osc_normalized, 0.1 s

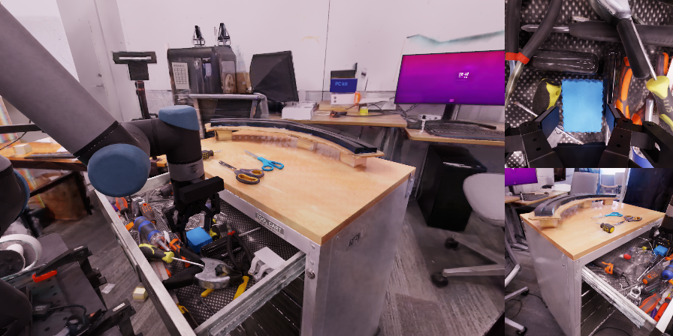R 392 5 -88, 0 0 -100, -100 0 0, 56. Camera 188 -482 294, 58 72 -39, 77 -64 -3

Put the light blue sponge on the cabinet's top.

[0.002, -0.002, 0.002, 0.000, 0.000, 0.000, 0.63]
